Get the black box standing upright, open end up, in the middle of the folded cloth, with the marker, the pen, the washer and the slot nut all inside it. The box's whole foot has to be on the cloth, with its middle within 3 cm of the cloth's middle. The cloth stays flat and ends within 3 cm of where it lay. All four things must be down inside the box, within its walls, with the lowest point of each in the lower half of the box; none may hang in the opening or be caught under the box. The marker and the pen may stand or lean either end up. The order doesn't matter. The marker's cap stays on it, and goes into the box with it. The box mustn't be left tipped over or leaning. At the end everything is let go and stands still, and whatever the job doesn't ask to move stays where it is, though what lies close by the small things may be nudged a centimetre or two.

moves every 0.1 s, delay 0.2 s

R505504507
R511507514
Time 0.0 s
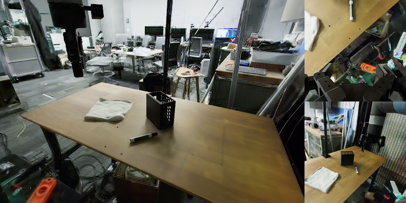C527 R447532353500600498536498407085

R520514527500499500500
R526518535
R532523545500498500500
R536525550500498501500
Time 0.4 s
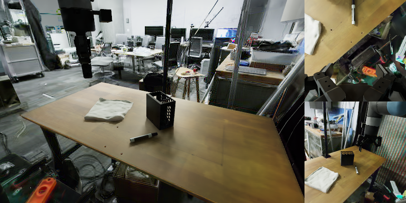C527 R453536361501600498537498407085

R538527553500497501500
R538527553
R537527552501498500500
R537527552501498500500
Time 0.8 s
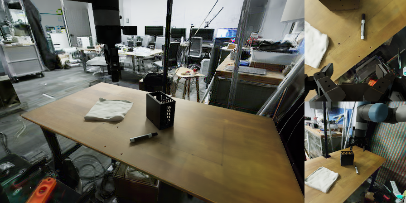C527 R467545379500600498539498408085

R537528552
R536528553500497501500
R536528553
R536528552500497501500
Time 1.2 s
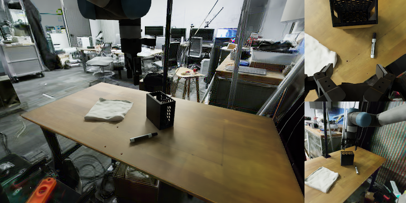C527 R482555399500600500541499409085

R533526547
R529523543500498500500
R521517532
R515514524
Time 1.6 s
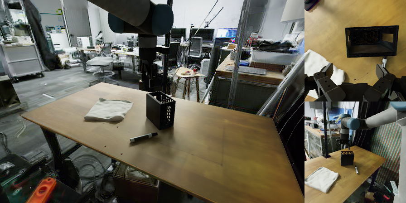C527 R495563416500600500543500410085

R506508511
R500505505
R497502500
R497502500
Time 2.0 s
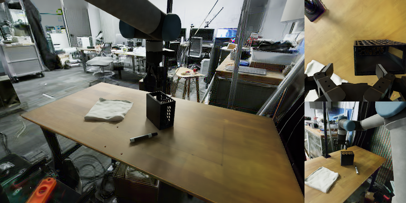C527 R500566422500600500544500410085

R497502500
R498501500
hold
hold
hold
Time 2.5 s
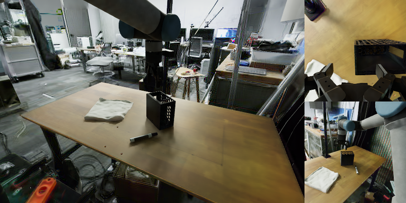C527 R499567422500600500544500410085

R499508499500498500460
R498516498500496500460
R498525497500496500460
R498528497500497500465
R499525498500498500481
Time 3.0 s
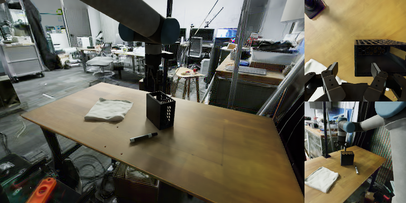C527 R498571421500600500547500412051

R500519499500499500491
R501512500
R501509500
R501505500
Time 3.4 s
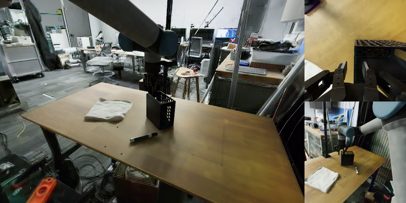C527 R498579421500600500548500412032

R501503499
hold
hold
hold
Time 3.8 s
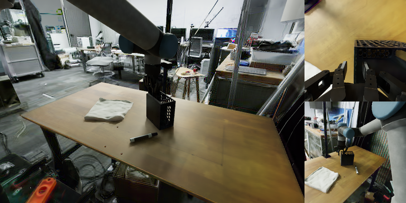C527 R498580421500600500548500412032

hold
R501500500500500500468
R501500500500500500468
R501500500500500500470
R501500500500500500486
R500500500500500500495
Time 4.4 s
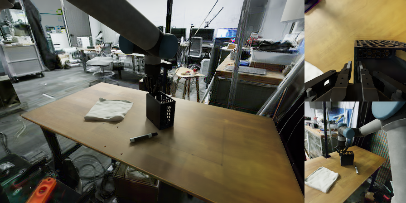C527 R498580421500600500548500412005

R500500500500500500495
R500500500500500500495
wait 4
R500491500
R500483500
R495470501
R490463503500498500495
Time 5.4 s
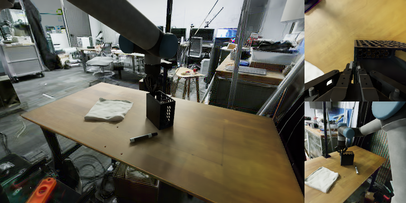C527 R498578421500600500548500413005

R470468510501495500495
R454479516501492500495
R439490520501490499495
R436493520500490499495
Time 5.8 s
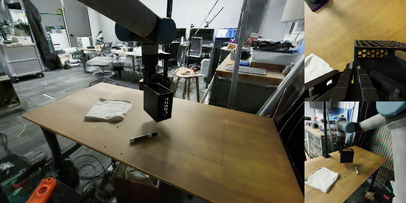C527 R489568423499600500553500415005

R433496520500489499495
R433496521500489500495
R434496520501489500495
R434496520501490500495
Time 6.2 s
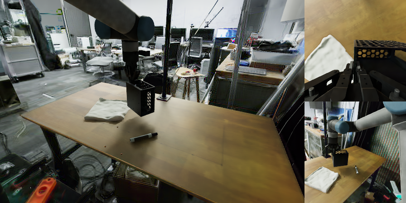C527 R466568431500600499564499423005

R434496520501490500495
R434496520500489499495
R440498518500490499495
R446500516500491500495
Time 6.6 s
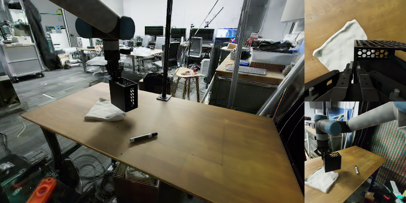C527 R443567438500600500573500432005

R463509511501495500495
R475516508501496500495
R489519504
R494517502
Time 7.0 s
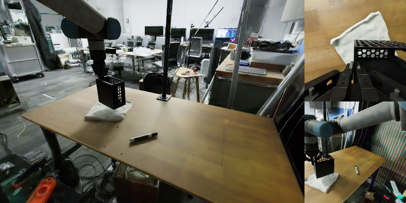C527 R429571442500600500578500438005

R497513500
R497511500
R497505500
R497502500
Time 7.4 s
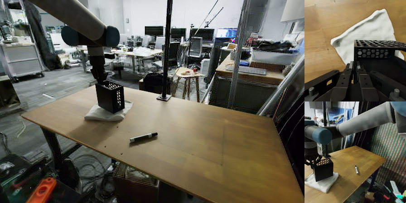C527 R428576443500600500579500438005

R497500500
R497500500
R497500500500500500521
R498500500500500500521
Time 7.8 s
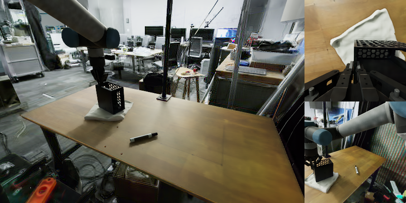C527 R428577443500600500579500438005

R499500500500500500521
R499500500500500500508
hold
hold
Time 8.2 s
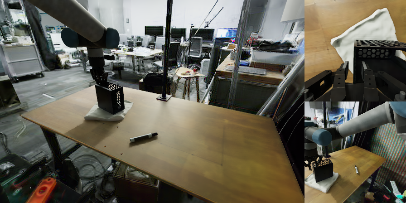C527 R427577443500600500579500438026

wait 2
R500490500
R500480500
R499463495500499500490
R498453489499499500490
R492461466498497501491
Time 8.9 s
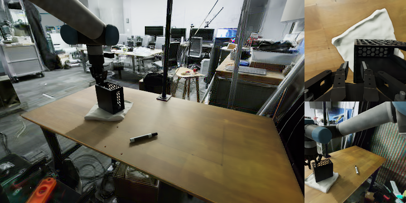C527 R427571442500600500579500439025

R488476446497495501500
R485494431496493502500
R486501431495492502500
R487510430495492503500
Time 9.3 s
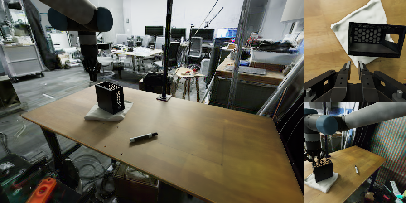C527 R422561425499600496583499444016

R487512431495491502500
R487515431494491502500
R487516431494491502500
R487517431494491503500
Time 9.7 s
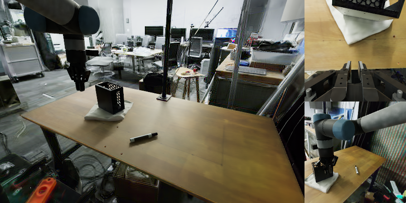C527 R416566400497599488589498454016

R487517431494491503500
R487517432494491503500
R487518431494492502500
R487518431494492502500
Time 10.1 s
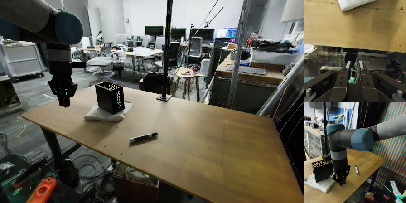C527 R410573374495598479594498465016

R486519431494491502500
R488520438495492503500
R489521444496494502500
R491522452497496502500
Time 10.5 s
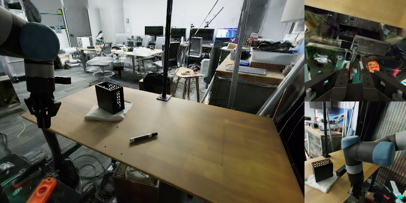C527 R404580349495596472597499477016

R492523456497496501500
R493525461498497501500
R494527463498497500500
R495522470
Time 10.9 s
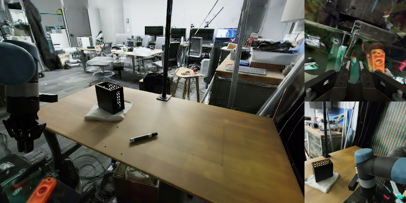C527 R400589332495594468598500483016

R497517477499499500500
R499508489
R501504496
hold
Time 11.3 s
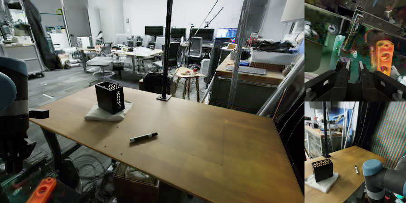C527 R398596323495594466599500485016

hold
R501508497496501501500
R500517494492502502500
R499526491491502502500
R499529490493502501500
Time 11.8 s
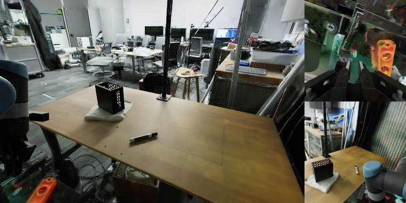C527 R398599322494592462599500484016

R499523492497501500500
R500515495
R500508499
R500506499
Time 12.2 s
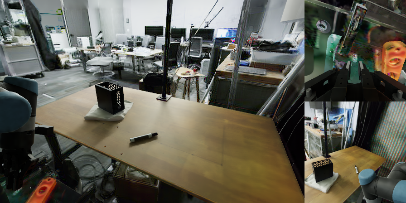C527 R398607319493590457598500483016

R500504500
hold
hold
hold
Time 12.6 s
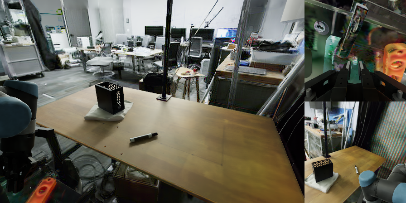C527 R398609319492590457598500482016

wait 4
R500502500
R501503500
R500503500
hold
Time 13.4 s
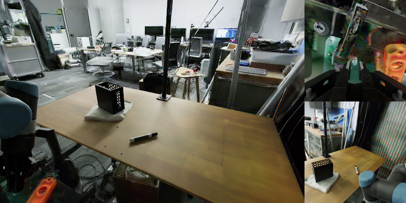C527 R398610319492590457598500482016

hold
hold
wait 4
R500500500500499500484
R500500500500499500484
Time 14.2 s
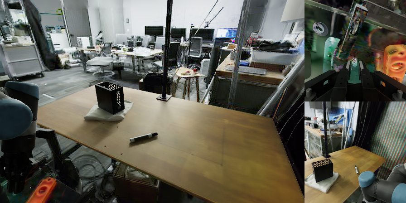C527 R398610319492590457598500482016

R500500500500500500486
R500498500500500500490
R500499500500500500490
R501497500500500500490
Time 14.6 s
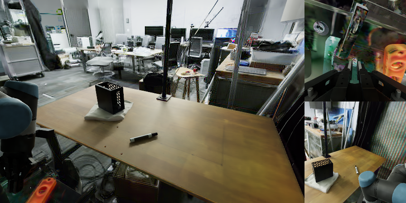C527 R398610319492590457598500483010

hold
hold
hold
hold
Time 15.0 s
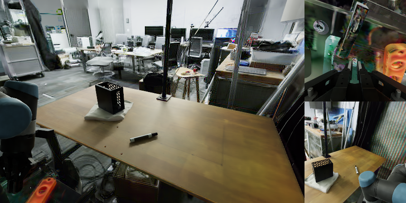C527 R398609319492590457598500483010

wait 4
R500491502
R500482504
R502468509
R502462512
R505460520501501500490
R506464525502502499490
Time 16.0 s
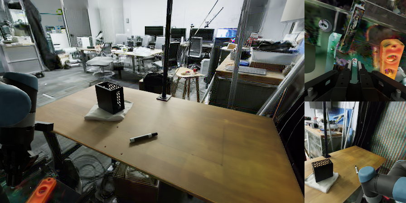C527 R399599321492590457598500482010

R512469539504504498490
R516473549506506497490
R520476558507507497490
R521477560507508497490
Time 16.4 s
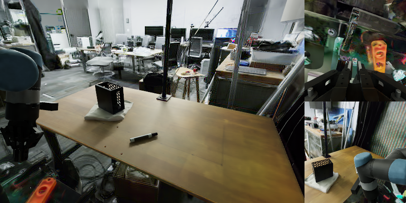C527 R403587334492592461597499478010

R522477561507508497490
R522478561507508497490
R522478561507508497490
R522478561507508498490
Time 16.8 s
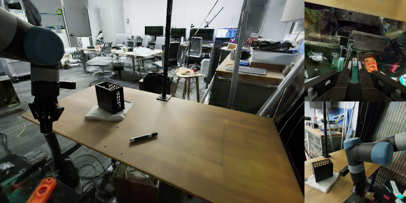C527 R411578356493595470595497468010

R522478561507508498490
R523478561507508497490
R523479561507509497490
R522479561507509497490
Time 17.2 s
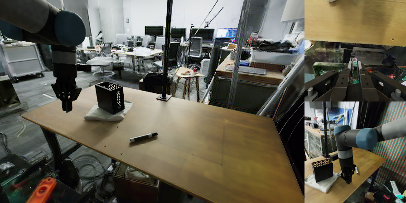C527 R420570379494598480591497458010

R521482561507508497490
R521484561506507497490
R519489556506506498490
R517493552505505498490
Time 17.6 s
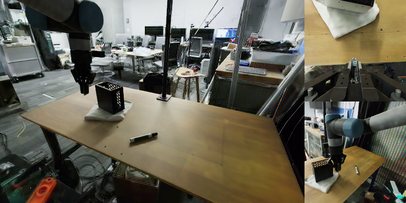C527 R429562401496599489586497448010

R515498548505505498490
R515500549504505498490
R514502547504504499490
R514503546504504499490
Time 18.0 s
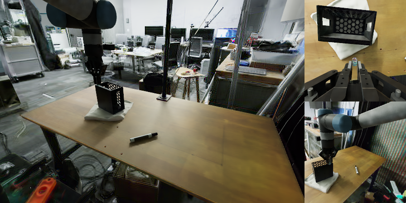C527 R436560419499600496581499442010

R510504537503503499490
R507504529502502499490
R501503515
R498502507
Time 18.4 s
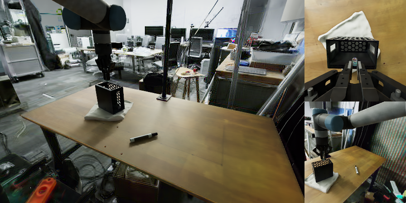C527 R441560433500600500579500438010

R496502501
R496502501
R497501501
R498501501
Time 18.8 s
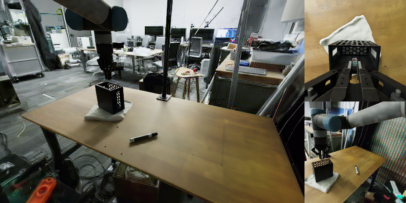C527 R441561434500600500579500439010

hold
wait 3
R500510500
R500520500
R500535499
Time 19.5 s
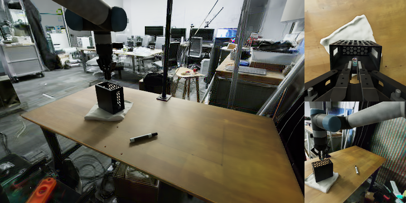C527 R441561435500600500579500439010

R500543499
R500548499
R501547500
R500538499
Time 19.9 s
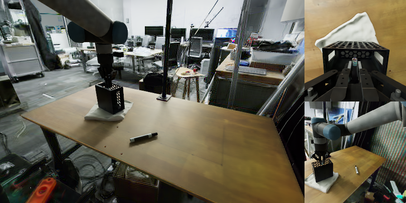C527 R441576435500600500579500439010

R500529499
R500520499
R500517499
R500510499
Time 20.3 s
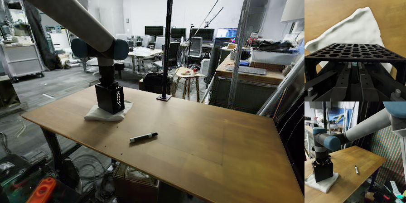C527 R441587435500600500579500439010

R500505499
R500502499500501500514
R500501499500501500507
R500501499500500500507
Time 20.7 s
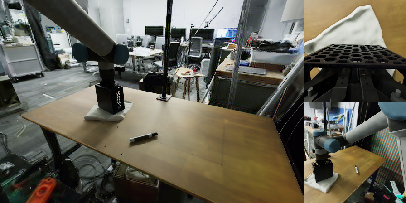C527 R441590435500600500579500439010

hold
hold
hold
hold
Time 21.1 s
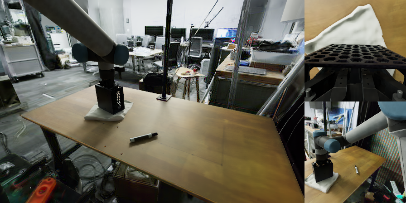C527 R441590435500600500579500439017

R501491500
R501482500
R501465500
R501454500
R501445500
